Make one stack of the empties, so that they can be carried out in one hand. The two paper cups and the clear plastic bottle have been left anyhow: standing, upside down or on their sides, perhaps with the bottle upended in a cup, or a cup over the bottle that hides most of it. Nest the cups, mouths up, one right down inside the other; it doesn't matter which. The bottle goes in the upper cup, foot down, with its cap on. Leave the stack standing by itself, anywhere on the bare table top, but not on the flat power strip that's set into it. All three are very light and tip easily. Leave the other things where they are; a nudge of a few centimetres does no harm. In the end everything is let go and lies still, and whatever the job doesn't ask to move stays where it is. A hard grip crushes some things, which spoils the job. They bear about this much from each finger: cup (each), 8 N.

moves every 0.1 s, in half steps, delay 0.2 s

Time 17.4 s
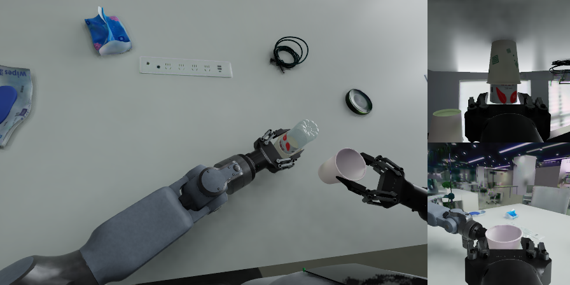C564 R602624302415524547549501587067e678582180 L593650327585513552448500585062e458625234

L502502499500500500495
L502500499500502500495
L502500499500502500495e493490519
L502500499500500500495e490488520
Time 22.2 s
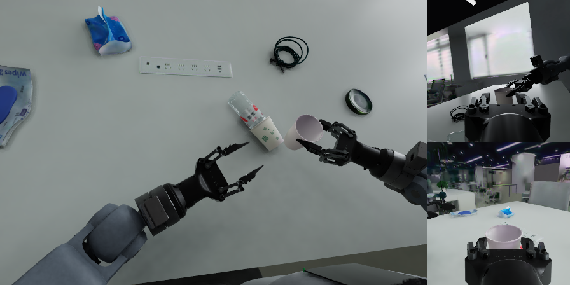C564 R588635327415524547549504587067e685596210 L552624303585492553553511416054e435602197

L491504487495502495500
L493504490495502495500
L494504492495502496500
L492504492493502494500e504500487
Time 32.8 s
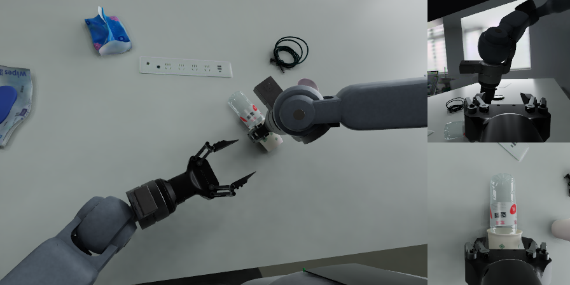C564 R578670343515593533574467558073e641550309 L552630307588502547546512412075e437604200

R502502501500500500495e475464508 L520518549511516536500
R501498502501498498495 L517512544511516534500e513524564
R504500501500500500495 L518512538509516534500e517522565
R500502500500500500495 L517512536509514534500
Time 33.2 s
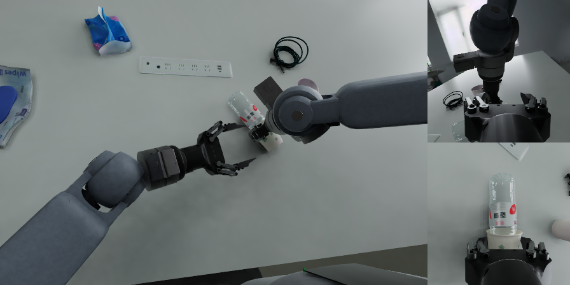C564 R578671343515593533575467558068e638547310 L556634316590520538532527409075e438609212

R517500482500500500495e492468500 L517510536511514534500
R531498463500500500495e504462495 L517512536511516536500
R546496446499498498508 L516508531508514529500
R548494441 L515504529506510524500
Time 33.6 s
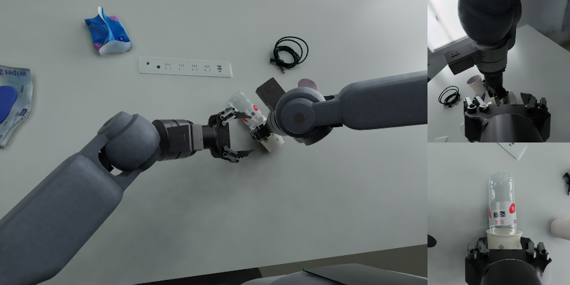C564 R581670340515593533575467558066e640544309 L559639323585544529510540409075e441611228

R548492441 L513510522506510524500
R529496462 L510500515504506514500
R525478470501500502500 L510504517504508516500
R533458470 L511512520506512524500
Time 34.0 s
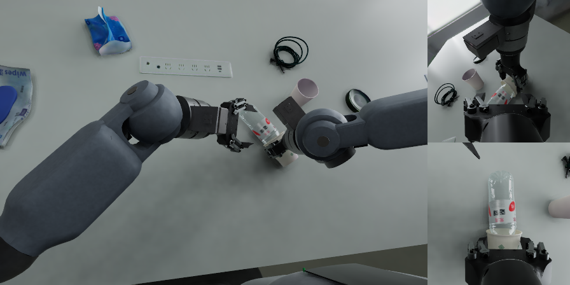C564 R589670330516593532574467559066e646540305 L561640328579555527498546411075e444610241

R531462469502502501500e534464476 L514502523505510520500
R519452493509502505500 L512504518505508520500
R513436512516504509500 L508508517506508522500
R514430518516504509500 L512502518506510522500
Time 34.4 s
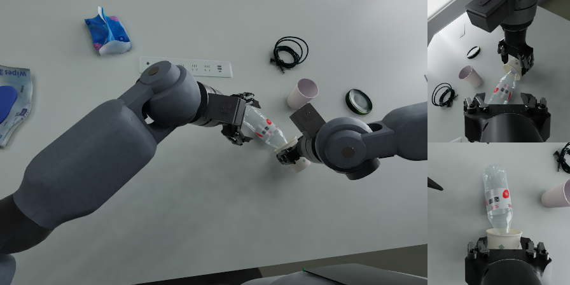C564 R594663326514593535575467557066e653536301 L562643332572565524486547413075e446609250

R510434524518504509500 L510504517504510522500
R510434532522506510500 L510504515504510522500e532492550
R510436532523506513500e554498455 L510504515506510522500e532490548
R505458520514504508500e538504469 L510500509503506513500
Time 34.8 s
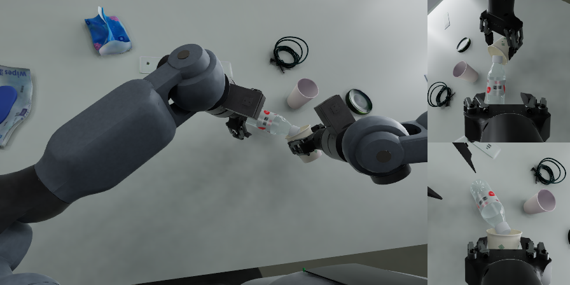C564 R597648332509587548580465549066e662531293 L563645335560577522470547417075e451605261

R505460520514506510500 L509502511502506515500
R507446533522506512500 L508508515504508522500
R511446534523506513500 L515502514506510522500
R513464537525508513500 L510504517507512527500
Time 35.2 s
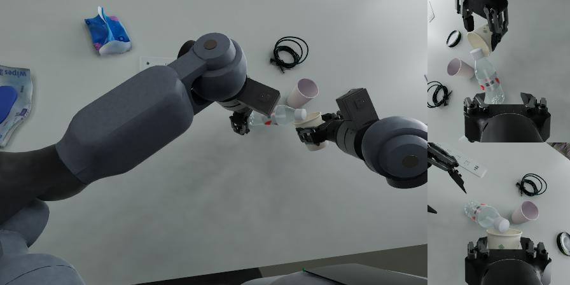C564 R598640337506582557584465542066e669531287 L564646338552583521460545420075e455602268

R516474546531510517500 L511508520507514533500e538444571
R520492547532510519500e531548479 L516506523509516536500e547432577
R521504543532510519500e524554488 L511506526509514536500
R523510544531512517500 L512516524507514533500
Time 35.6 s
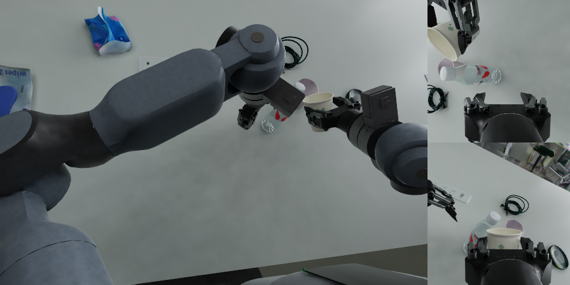C564 R600631348500565576590468528066e676535282 L566648342532592523441538428075e464593282

R523510546531510517500 L513524522507514533500e560442554
R522508550533510517500 L510524515506510524500e544444543
R526510549533510517500 L506518514506506516500
R522510550531510517500e492558514 L503512505502502507500
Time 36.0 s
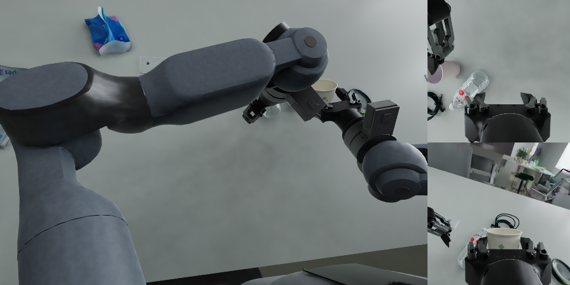C564 R604630358499544590596476513066e678546282 L568652346513596526427527437075e473583292

R523510550531510517500e490568512 L509504496
R518508548531510517500 L507496498e503468511
R518510540525508513500 L507496498e503460513
R511506534520506510500e497558497 L503494503
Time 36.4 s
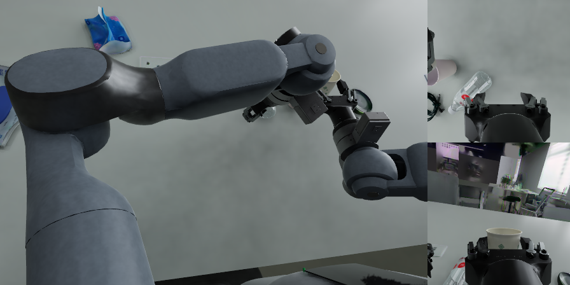C564 R608630367500524597599485503066e676555284 L568655347511596526426525438075e475580294

R509504519511504505500e509550482 L507498498
R511510513509504505500 L508500494
R504508516512504508500 L502498499e502468509
R504510516512504508500e496552491 Le501462511
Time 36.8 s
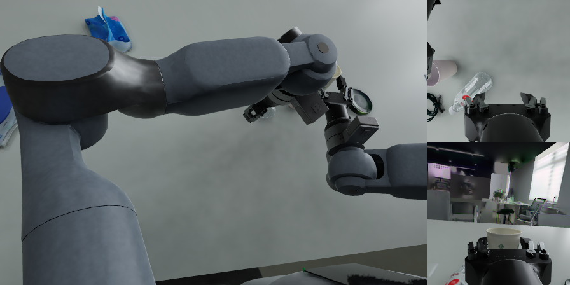C564 R610631373503511599600492498066e675566284 L568654347511596527426525438075e475576296

R501508513511502505500e504554478 L499496504
R507512510509502505500
R502506507505502504500
R498506506505502504500e500534485
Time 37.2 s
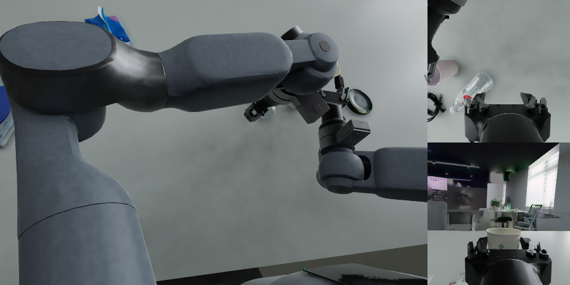C564 R611632376505503600600497495066e674574283 L568654347511596527426526438075e475572297

R496508505507500504500e500546479 Le502474507
R503518503507502504500 Le502472507
R501510502 L499498504
R496504501e499510496
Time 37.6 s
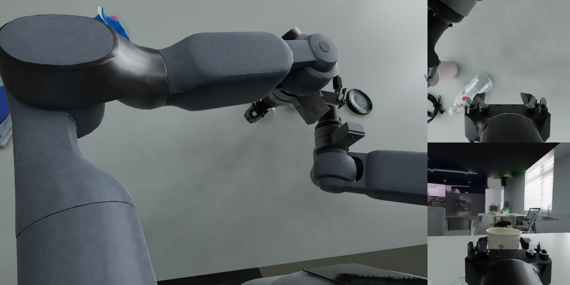C564 R612634377507497600600500493066e674580280 L568654347511596527426526438075e476570297

Re504506493
hold
R496500501
R496500501
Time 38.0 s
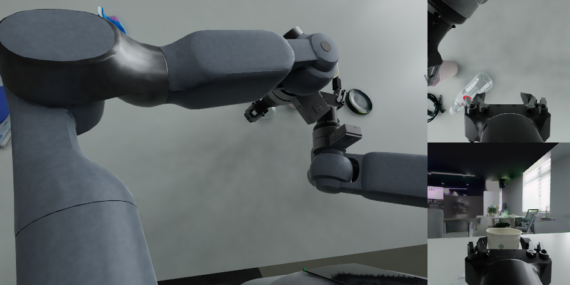C564 R612634377508497600600501492066e674583280 L568654347511596527426526438075e476569297

R496498501
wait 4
R500510500499498498500 L483498493500502500500
R502520501499498496500 L468496487500506500500
R506526500e505530474 L448492477500510500500
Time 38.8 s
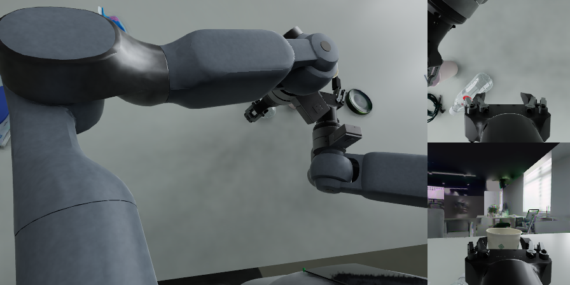C564 R611634377506497600600500494066e674584279 L568654347511596527426526438075e473568296

R505530497499500498500e507540467 L442488471500512500500
R511532497 L442488471500512500500
R511532499 L442490469500514500500
R506538500e497538474 L438490468500514500500
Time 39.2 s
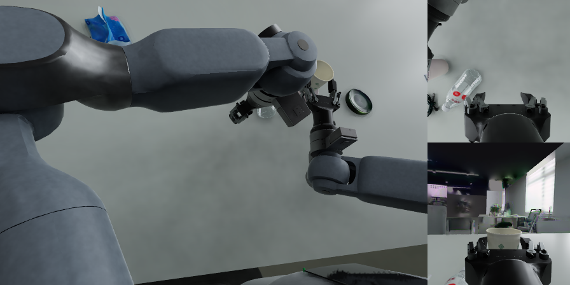C564 R611638377505497600600498494066e674588276 L557652343512596526423526442075e464566292

R501540498e496546468 L434488469500514500500
R509530496 L462490479500510500500e462480473
R504526499 L460492479500510500500
R502528501 L447490473500514500500
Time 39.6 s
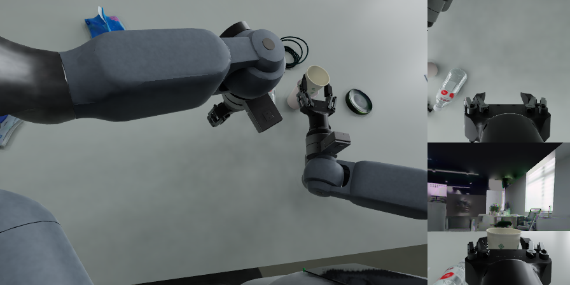C564 R611645377506497600600498494066e673594272 L545650338515596524418525449075e452564284

R502530499e495536472 L442492476500512500500
R504522499e499534465 L467492483502512501500
R509518496 L479494486502510501500
R502510499500500500526 L488498490
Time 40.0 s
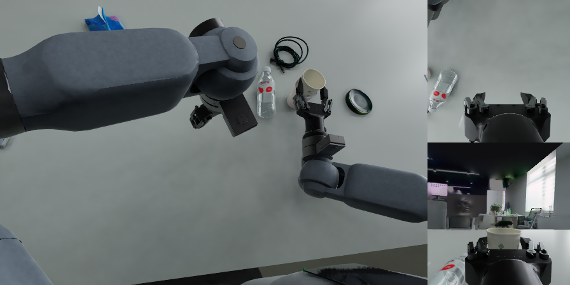C564 R611649377506497600600498494066e672598270 L535649333517596523414526456075e443561277

R501506498500500500526 L495500496
R502504499500500500519e502516478
R503502497500500500506e503518474
R504504476
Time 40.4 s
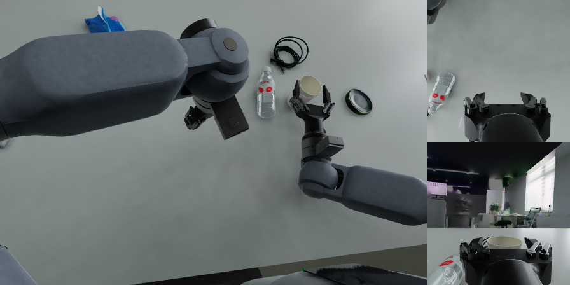C564 R611650377505497600600498495090e672601267 L534648332517596523413526458075e441560275

R501502459
R495498445494500500500
R490496437485502500500e525504449
R483486458475502501500e524496457
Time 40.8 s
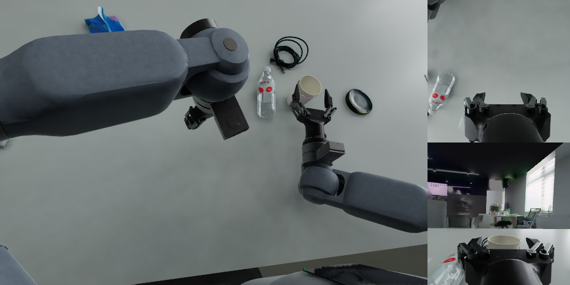C564 R611650371506498600600497494091e674601263 L533648332517596523413526458075e441560275

R479482480466502503500
R477468500464504502495
R471464507464502502495
R473462509464502502495
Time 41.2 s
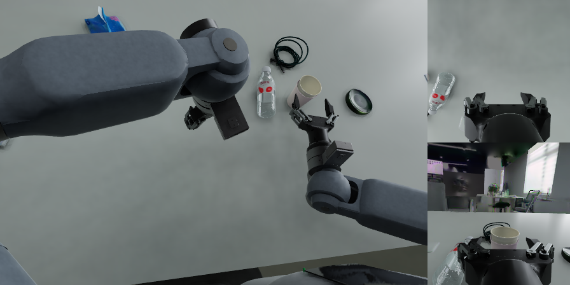C564 R608650365509523597600495492090e677599260 L533648332517596523413526459075e441560275

R476462510465504501495e491500516
R476462512466504501495e481510522
R473468513463504504495
R476474520464504502495
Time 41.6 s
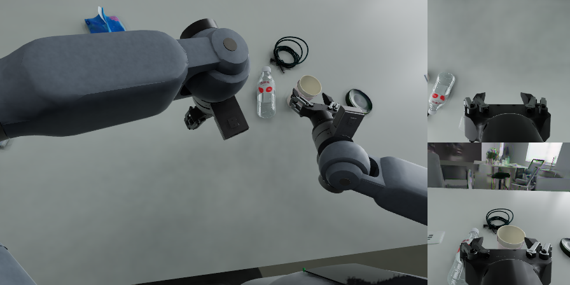C564 R603646365511549586599492491084e676596266 L533648332517596523413526459075e441560275

R475474530466504501495
R478486533465506501495
R479488540464506502500
R479492540462506502500
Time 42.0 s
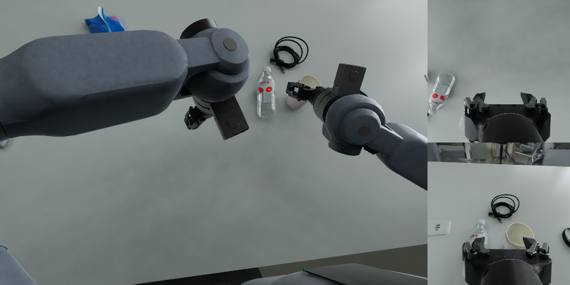C564 R598643368513572568599490492078e668595277 L533648332517596523413526459075e441560275

R483494539463508500500e464394598
R475498539465506499500e453384595
R464508534467506499500 Le501490502
R473510522479504500500 Le501490502
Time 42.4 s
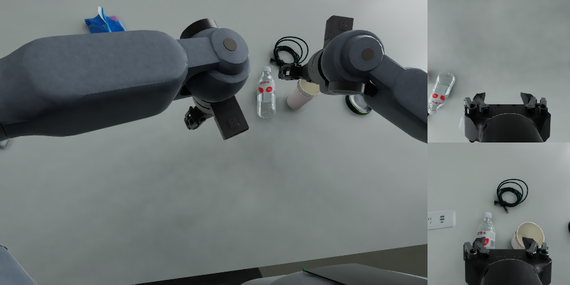C564 R592644373515588544599488492077e658584293 L533648332517596523413526459075e441560275

R482516514485504500500e467466530
R480526505485502500500e468466526
R473522507487502501500
R478520504489502503500
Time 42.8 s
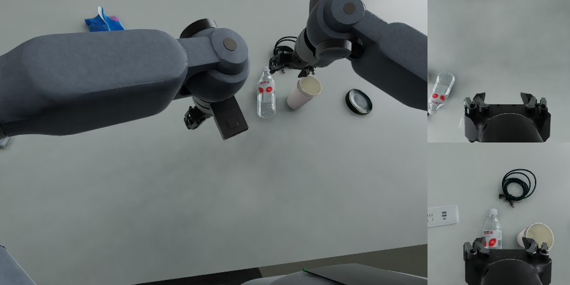C564 R587647375517593532599485492077e650574302 L533648332517596523413526459075e441559275

R482518503491502504500e477478514
R485514502493502502500e482468514
R490508506496500501500
R489512501495500503500
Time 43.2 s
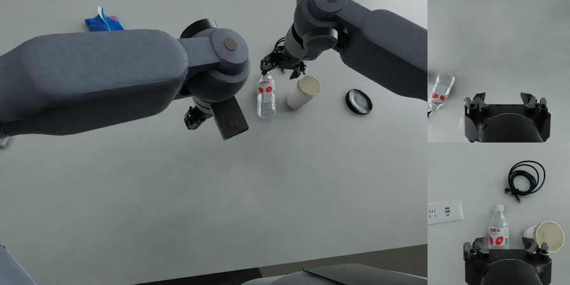C564 R584650376517595525598484492077e644569306 L533648332517596523413526459075e441559275

R490516499493500504500e487478509
R488518499493500504500e485470510
R492510506496500501500
R491508502
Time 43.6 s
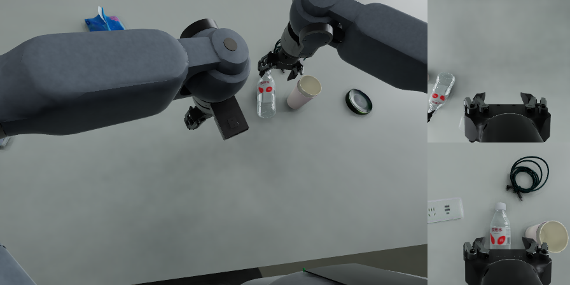C564 R583653376517596521598484492077e641565308 L533648332517596523413526459075e441559275

R490506499
R490506497e498494501
R490504497e498494501
R490502499
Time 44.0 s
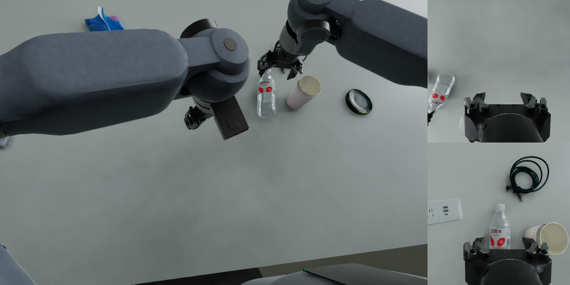C564 R583654376518596520598483492077e640563309 L533648332517596523413526459075e441559275

R488502499
R493506496
R494504498
R496502499
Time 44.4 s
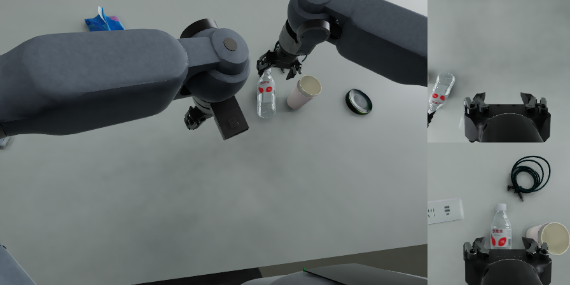C564 R582653377517597520598484492077e640562309 L533648332517596523413526459075e441559275

hold
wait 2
R501516502499502502495
R503530505499502502495
R510548509500502500494
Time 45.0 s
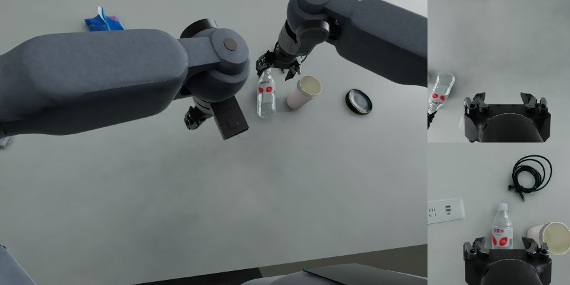C564 R581654377516597520599486492076e639563309 L533648332517596523413526459075e441559275

R509556511499500498494
R512558510499500498494e482516503
R509552511500502500495
R511538511500502500494
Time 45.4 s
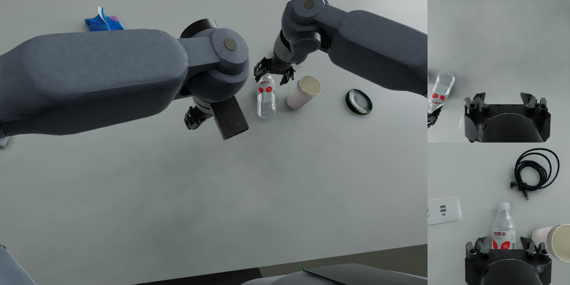C564 R582665378516597519599486492068e638567309 L533648332517596523413526459075e441559275

R509530507500502500494
R507520506501500498494
R503514503501500498494
R501506502500500500494
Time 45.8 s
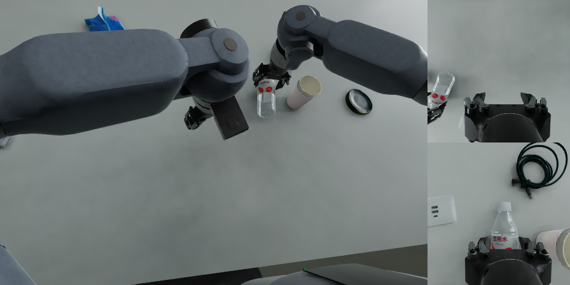C564 R584671380516597519599486491062e636569309 L533648332517596523413526459075e441559275

R502504501500500500494
R502502501500500500494
R502502501500500500494
R504502501501500498495
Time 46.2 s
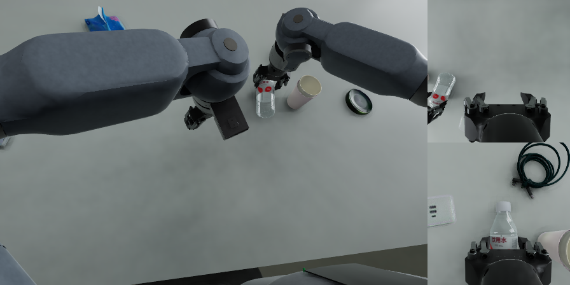C564 R584672380516597519599486492056e635569309 L533648332517596523413526459075e441559275

R504502501501500498495e497490503
R504476501502500499507e506478502
R501450502
R506412508514500502500
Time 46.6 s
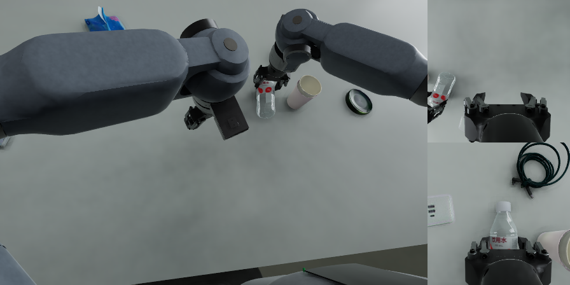C564 R584671380516597519599485492056e637567309 L533648332517596523413526459075e441559275

R509388511522498502500
R514376508531496500500
R510376507535494499500
R514378502537494500500
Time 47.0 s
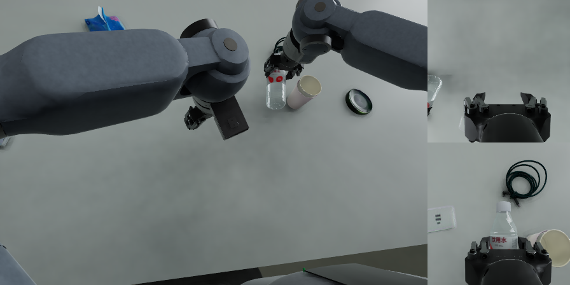C564 R588652382516593533599487489056e646559306 L533648332517596523413526459075e441559275

R513378504537494500500
R516388502537494500500
R516396502537494502500
R519432499537494500500
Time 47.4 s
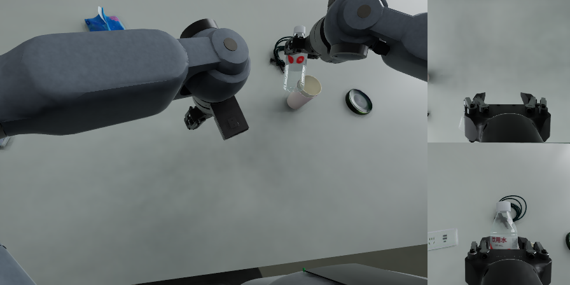C564 R592628384515581557599489489056e658552300 L533648332517596523413526459075e441559275

R520460502539494501500
R521494493537494500500
R523504492537496500500
R521512491535494499500
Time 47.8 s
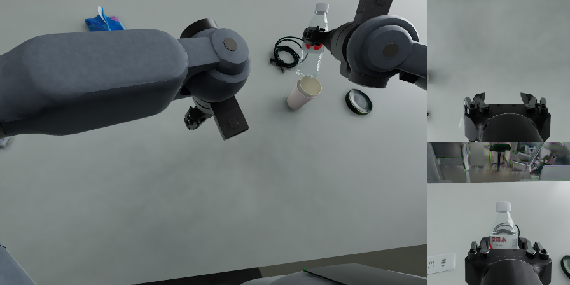C564 R598616386513560579599492489056e667552293 L533648332517596523413526459075e441559275

R522510494537494500500
R527510493537496502500
R526514489535496501500
R526512482535496499500
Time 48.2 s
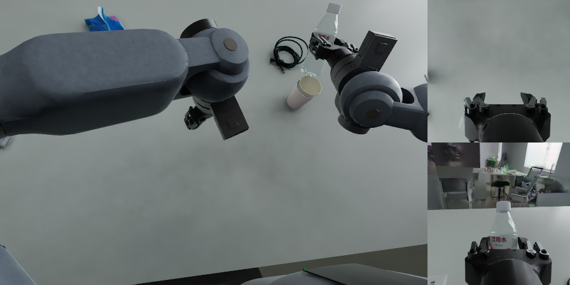C564 R602616386510535593599496490056e673557288 L533648332517596523413526459075e441559275

R528514475535498499500
R529514471535498499500e513558475
R526514472529498500500e515564469
R525518478521500500500
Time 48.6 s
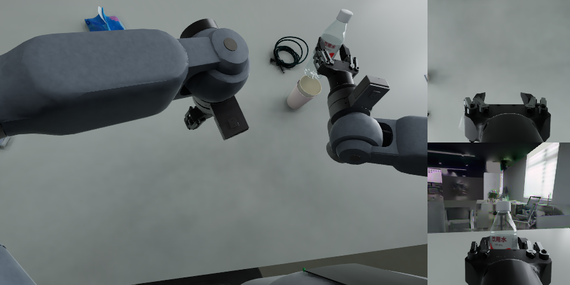C564 R606616383507510599600498493056e675564285 L533648332517596523413526459075e441559275

R516512486518500501500
R511512489518500501500e502548478
R509514490515498500500e504554472
R515518490513500499500
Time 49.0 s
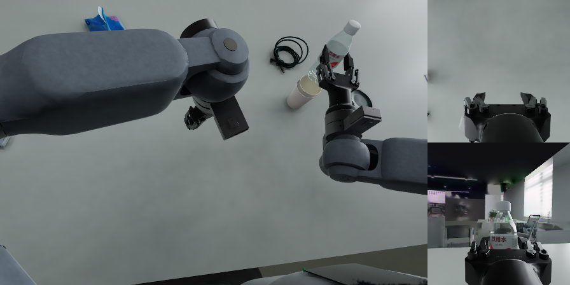C564 R609617379506490599600499494056e676574281 L533648332517596523413526459075e441559275

R510508494510500501500
R505512497508500500500
R501510498510500501500e499544475
R502514499508500500500e501550467
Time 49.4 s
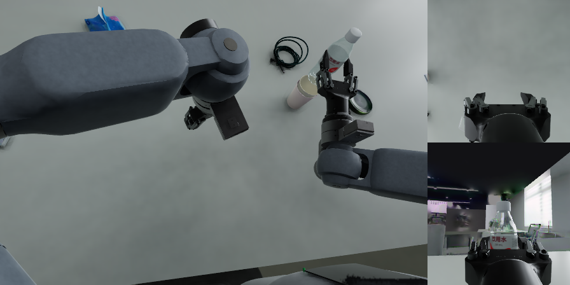C564 R611619378505482598600500494056e676582277 L533648332517596523413526459075e441559275

R505514497
R500504500
R496498501
hold
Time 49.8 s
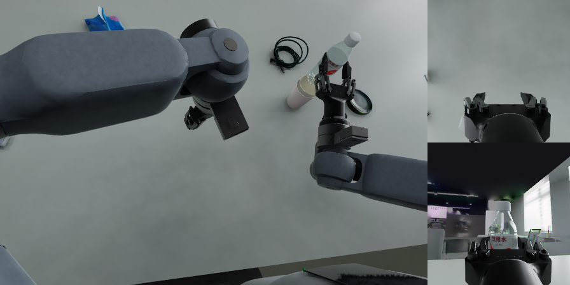C564 R612620377506479598600500494056e676587274 L533648332517596523413526459075e441559275

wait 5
R500510500
R501520498498500501500
R501530496e501530475
R501536496496500499500e501540467
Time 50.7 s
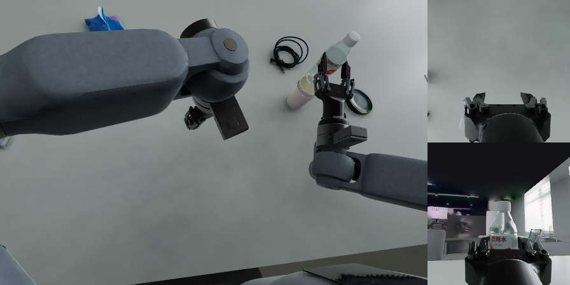C564 R611621377505479598600501495056e676589273 L533648332517596523413526459075e441559275

R505548497
R506550500
R504556499e485550471
R504562499e484560462
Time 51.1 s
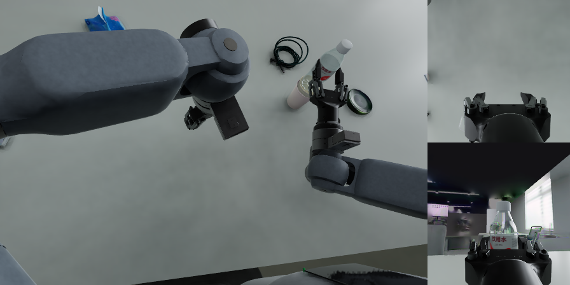C564 R611628377505480598600500495056e675594270 L533648332517596523413526459075e441559275

R509564496
R509550498
R506532500e489532474
R502524499e493532467
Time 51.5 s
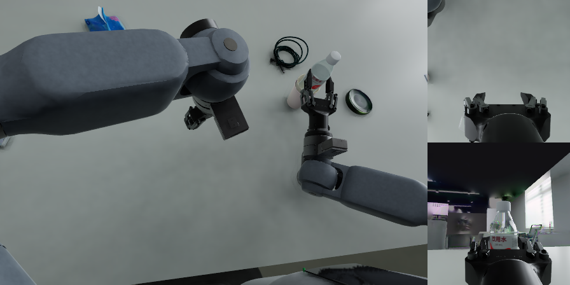C564 R611638377505480598600500495056e671603265 L533648332517596523413526459075e441559275

R505518495496502499526
R503512497496502499526
R503506497498500499519
R503502497500500500506e499516475
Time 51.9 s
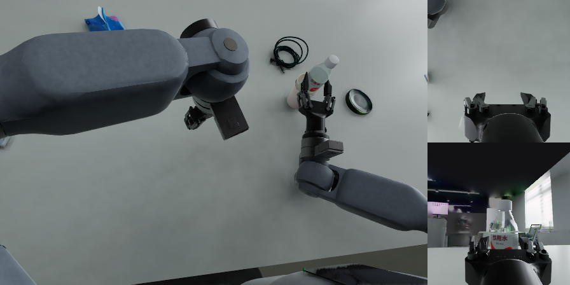C564 R611641377505481598600500495069e670607262 L533648332517596523413526459075e441559275

R503504482e500522463
R503510466
R498498448
R500486442
